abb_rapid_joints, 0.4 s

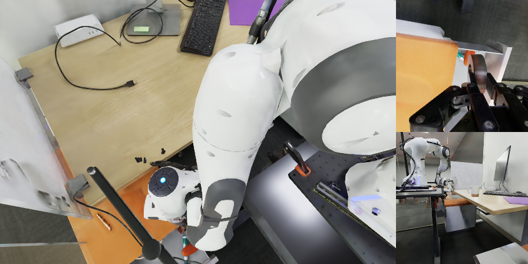R joints 43 65 13 -112 -11 168 -42, 226 445 -123, -20 1 -98, -96 -19 20, 20. Camera 163 445 676, 37 -26 -89, -56 -83 1
MoveAbsJ [42.6,65.0,13.3,-111.8,-10.9,168.4,-42.2], vmax, fine, tool0;
g_MoveTo 19.8;

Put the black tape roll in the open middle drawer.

MoveAbsJ [47.1,76.9,12.5,-100.5,-14.7,170.9,-46.0], vmax, fine, tool0;
g_MoveTo 0.0;
